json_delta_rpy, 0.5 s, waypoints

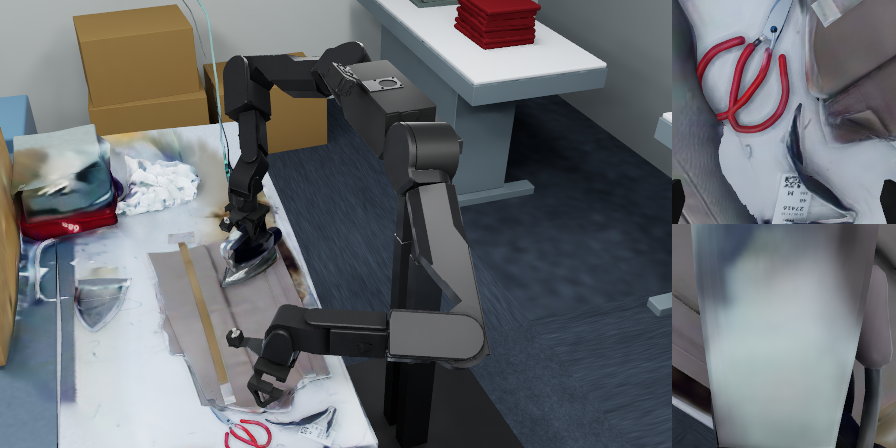R 375 -254 102, 0 -3 -100, 66 -75 2, 26. L 469 309 136, 19 -14 -97, -57 -82 1, 99. Base. Camera 687 1313 1219, -28 -78 -56, -94 33 0

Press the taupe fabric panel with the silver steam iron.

{"right": {"position": {"x": 3.9, "y": 14.5, "z": 27.1}, "rotation": {"roll": 2.4, "pitch": -1.3, "yaw": 2.8}, "grip": 0.00}}
